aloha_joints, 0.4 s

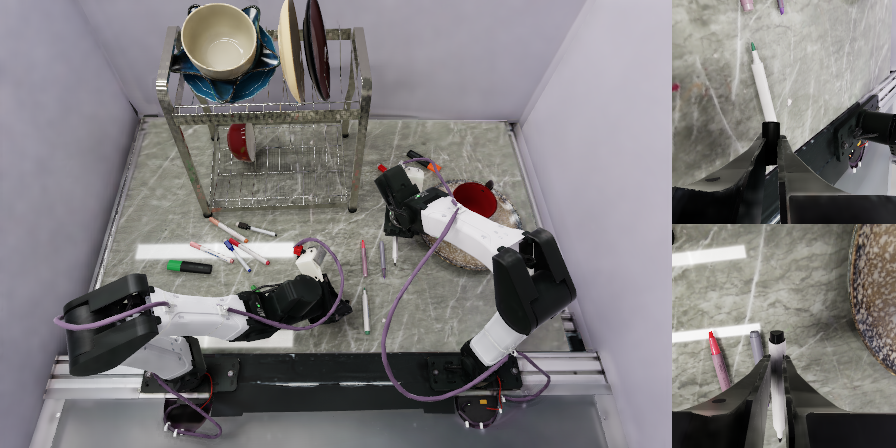R joints 30 94 62 -34 19 33, 325 -154 79, 52 -7 -85, -11 -99 1, 12. L joints -68 79 26 18 -10 -64, 132 -24 70, 46 -69 -55, -18 -69 70, 11. Camera -172 20 956, 50 -3 -87, -1 -100 2
[-1.192, 1.372, 0.446, 0.321, -0.169, -1.113, 0.13, 0.515, 1.644, 1.089, -0.587, 0.328, 0.573, 0.13]

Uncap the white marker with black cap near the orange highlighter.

[-1.066, 1.269, 0.533, -0.097, -0.320, -0.782, 0.00, 0.482, 1.678, 0.901, -0.357, 0.227, 0.442, 0.00]
